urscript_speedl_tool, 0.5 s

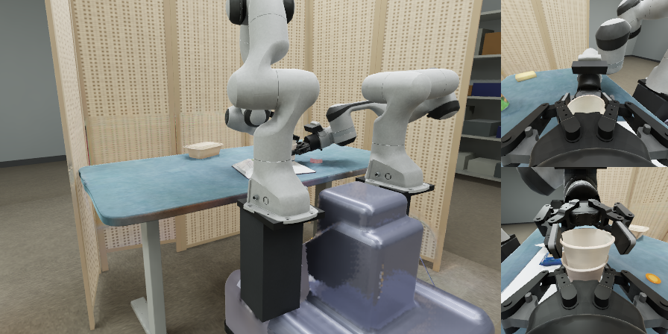R 164 310 1478, -92 31 -25, -26 1 96, 62. L 194 241 1493, 89 31 34, 35 2 -94, 65. Camera 364, 0 25 97, 100 0 0

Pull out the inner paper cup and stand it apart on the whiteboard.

speedl(in_tool([0.001, -0.002, 0.001, 0.01, 0.00, 0.00]), a=5) # right
rq_move(69) # right
speedl(in_tool([0.091, -0.004, -0.027, 0.01, 0.00, 0.01]), a=5) # left
rq_move(61) # left
